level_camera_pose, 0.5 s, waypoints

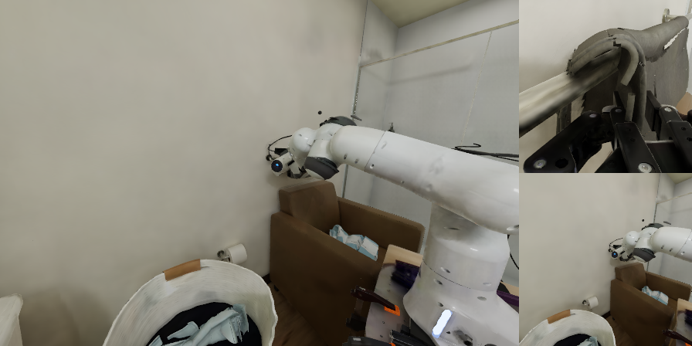R 229 200 1223, 39 8 92, 92 0 -39, 24. Camera 446, 0 22 98, 100 -1 0
R557550556539508592592500461024

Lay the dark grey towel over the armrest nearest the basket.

R558549554540508591591500460000
